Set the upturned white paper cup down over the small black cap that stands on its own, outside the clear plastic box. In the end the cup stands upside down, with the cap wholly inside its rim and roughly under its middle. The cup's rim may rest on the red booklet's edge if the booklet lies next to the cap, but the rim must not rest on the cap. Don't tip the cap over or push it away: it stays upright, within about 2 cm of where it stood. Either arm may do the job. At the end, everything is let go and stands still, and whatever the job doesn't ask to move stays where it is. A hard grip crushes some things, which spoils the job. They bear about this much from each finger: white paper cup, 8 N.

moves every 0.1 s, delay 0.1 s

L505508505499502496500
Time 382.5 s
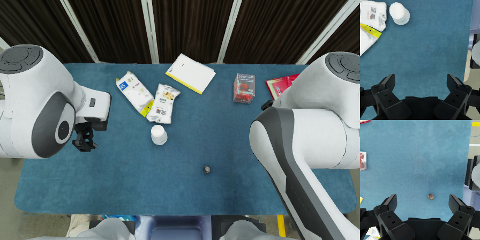C569 R563642291500600498500498400085e561556174 L437643294499600497498497400085e435555180

L510515510498504492500
L518528519496507485500
L523534524496509482500
L526539528495509479500
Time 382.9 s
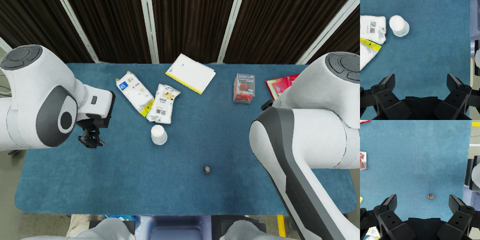C569 R563642291500600498500498400085e561556174 L444653300517598492487494401085e433551193

L527539528495510479500
L528539529495510478500
L528539528495510478500
L530540524495510478500
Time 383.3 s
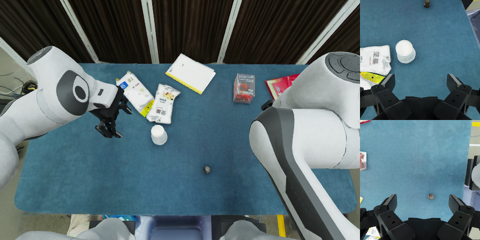C569 R563642291500600498500498400085e561556174 L456671310545587480470494405085e433550223

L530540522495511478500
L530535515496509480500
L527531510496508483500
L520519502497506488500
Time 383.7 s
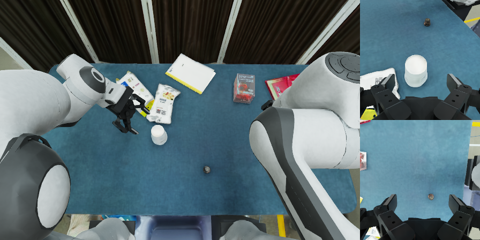C569 R563642291500600498500498400085e561556174 L468686316563570467455498411085e439557250

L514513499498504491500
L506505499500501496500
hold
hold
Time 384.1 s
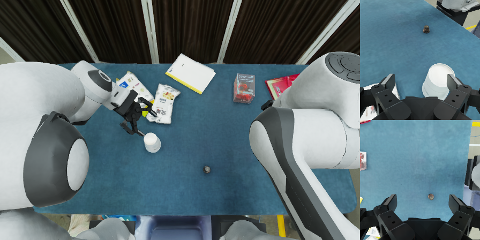C569 R563642291500600498500498400085e561556174 L471690316567565464452500412085e440561257

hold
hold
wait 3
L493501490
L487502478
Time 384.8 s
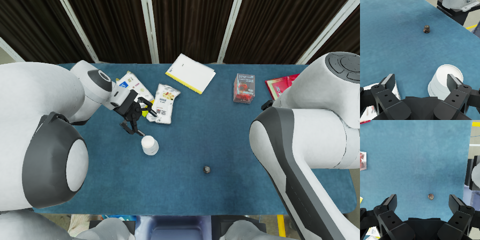C569 R563642291500600498500498400085e561556174 L471690315567564464452500412085e440560256

L484505467
L486507466
L503516473
L517523480
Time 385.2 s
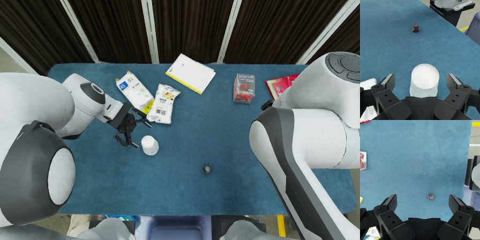C569 R563642291500600498500498400085e561556174 L466693301567564464453500412085e439559253

L524523488
L520520491
L512512495
L508509496
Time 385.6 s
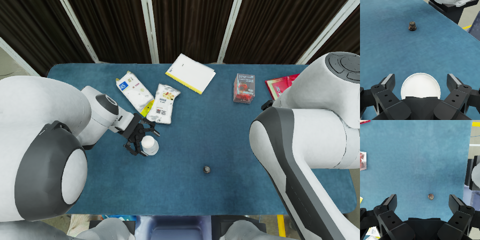C569 R563642291500600498500498400085e561556174 L475701297567564464452500412085e441560255

L505505498
L501502500
hold
hold
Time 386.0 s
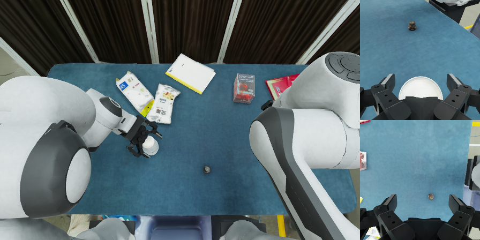C569 R563642291500600498500498400085e561556174 L476702296567565464452500412085e442560256

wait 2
L500501500500500499466
L500500500500500499466
L500501500499500500470
L500500501500500500479
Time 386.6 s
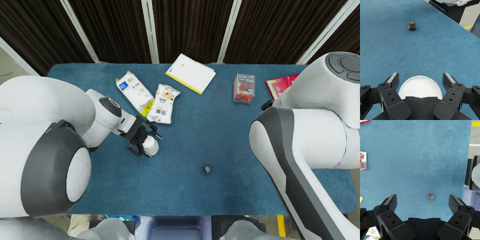C569 R563642291500600498500498400085e561556174 L476702296568564464453500412063e442561256

L500500500500501500488
hold
L500489499
L500478500
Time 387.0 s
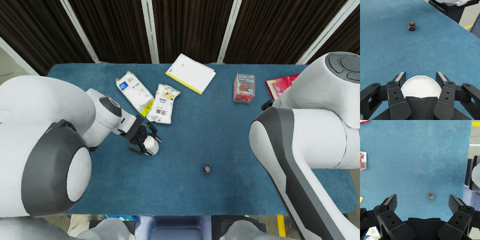C569 R563642291500600498500498400085e561556174 L476702296567564463452500412051e442559253

L512467495
L523465489
L541482481
L549496480
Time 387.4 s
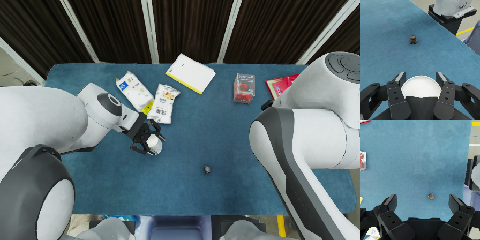C569 R563642291500600498500498400085e561556174 L485689293567564463452500413051e442555245

L553505478
L552502479
L551498481
L550499480
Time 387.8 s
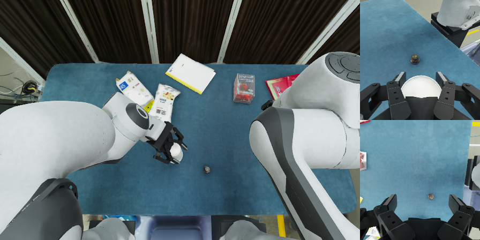C569 R563642291500600498500498400085e561556174 L508690284567564463451500413051e447554240

L541500484
L532501488
L514500496
L504501500
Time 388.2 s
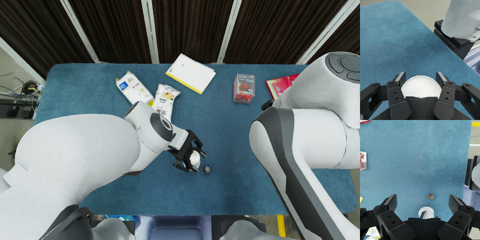C569 R563642291500600498500498400085e561556174 L522690278567564463451500413051e451553238

L498500502
hold
hold
hold
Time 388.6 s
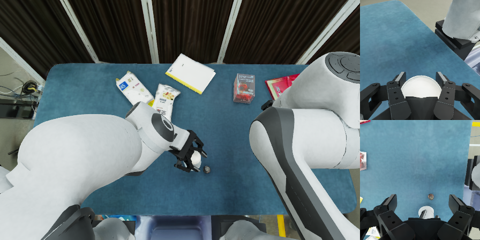C569 R563642291500600498500498400085e561556174 L521690279567564463452500412051e452554238

L512500494
L525500490
L536503486
L538506487
L525516492
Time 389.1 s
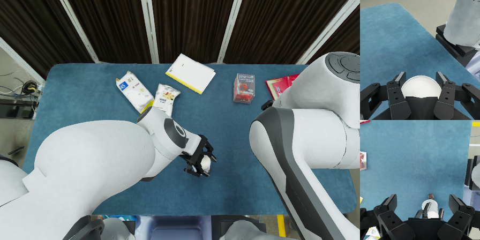C569 R563642291500600498500498400085e561556174 L534691273567564463451500413051e455555240

L515524497
L504526501
L503521501
L502512502
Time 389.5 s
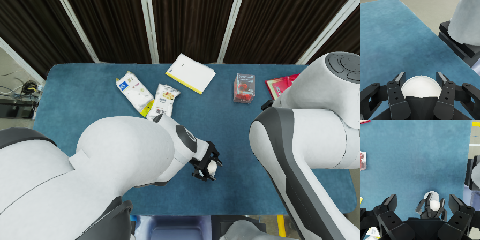C569 R563642291500600498500498400085e561556174 L537700272567564463452500413051e461559245

L501509501
L500505501
L500502501
hold
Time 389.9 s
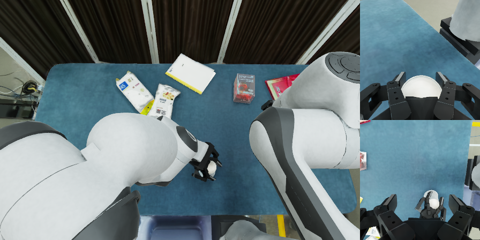C569 R563642291500600498500498400085e561556174 L537702272567564463452500412051e462561247

hold
hold
L501501501500499500534
L500501501500499500534
L500500500500500500531
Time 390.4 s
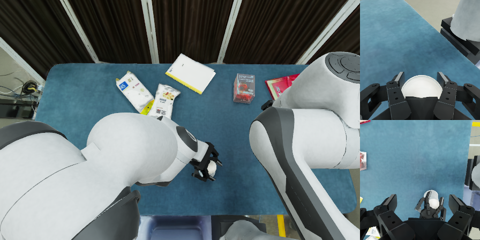C569 R563642291500600498500498400085e561556174 L537703272567564464452500412063e462561247

L500499500500500500522
L493491504500500500513
L485485508
L473473514
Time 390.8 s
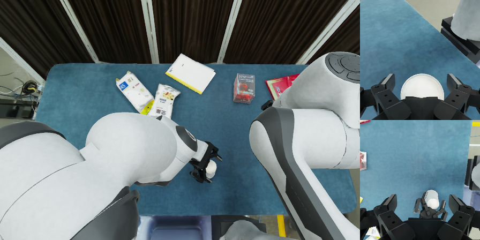C569 R563642291500600498500498400085e561556174 L535700274568564464453501412085e460559245

L466468515
L469471514
L476477510
L490491503
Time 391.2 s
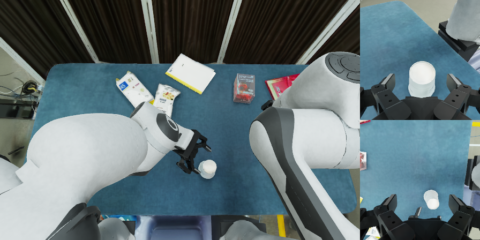C569 R563642291500600498500498400085e561556174 L523689281568564464453501412085e452554239

L497497499
L500501497
hold
hold
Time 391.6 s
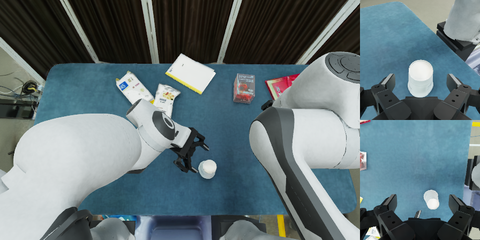C569 R563642291500600498500498400085e561556174 L522688280567564464452500412085e451553238

hold
hold
hold
hold
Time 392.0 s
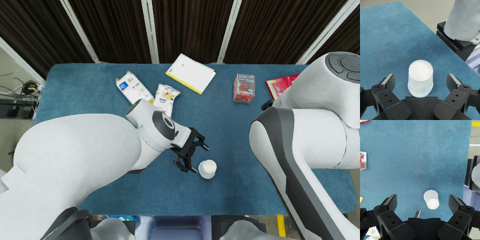C569 R563642291500600498500498400085e561556174 L522688280567564464452500412085e451553238

hold
hold
hold
hold
